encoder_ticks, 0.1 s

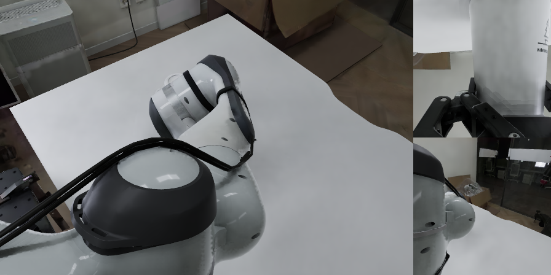R joints -54 89 65 -118 53 177 -154, 586 262 92, 37 86 -35, -92 39 1, 73. Camera 200 -352 767, 39 50 -77, 79 -62 0
1431,3061,2786,708,2648,4062,294,73

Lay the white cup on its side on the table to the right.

1437,2911,2771,670,2631,4011,372,34
